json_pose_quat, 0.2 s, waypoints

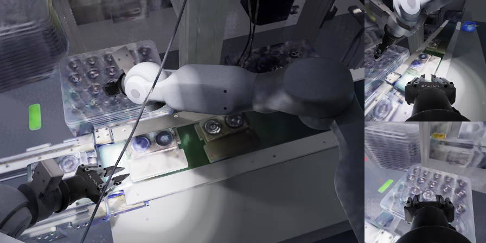R 747 107 32, 66 25 -70, 35 -94 0, 57. L 435 133 69, 33 -70 -64, -90 -43 0, 21. Camera 120 76 778, 50 -15 -85, -28 -96 0
{"right": {"position": [0.747, 0.107, 0.032], "rotation": [0.068, -0.908, -0.165, -0.378], "gripper": 0.057}, "left": {"position": [0.435, 0.133, 0.069], "rotation": [0.228, 0.766, -0.482, 0.359], "gripper": 0.021}}

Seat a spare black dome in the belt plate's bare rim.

{"right": {"position": [0.753, 0.107, 0.024], "rotation": [0.067, -0.909, -0.166, -0.377], "gripper": 0.056}, "left": {"position": [0.434, 0.132, 0.070], "rotation": [0.227, 0.768, -0.478, 0.360]}}
